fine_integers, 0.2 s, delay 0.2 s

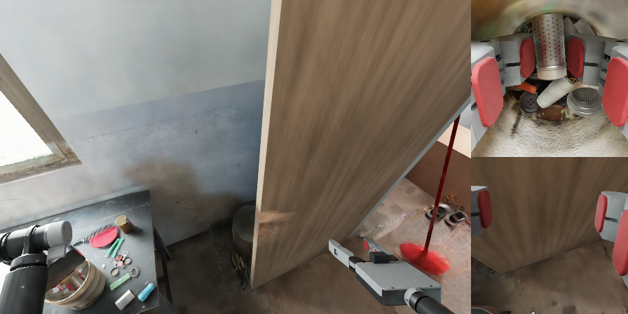R 383 -407 158, 74 0 -67, 1 -100 1, 106. L 295 584 33, 8 19 -98, 79 -61 -6, 39. Base. Camera 78 2 892, 72 0 -70, 0 -100 0
38262,-40736,15806,28670,222,12680,10600,29478,58382,3275,-26945,-13103,-2280,3866,0,0,0

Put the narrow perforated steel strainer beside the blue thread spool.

38273,-40724,15796,28671,219,12685,10600,29478,58382,3275,-26947,-13108,-2294,3033,0,0,1
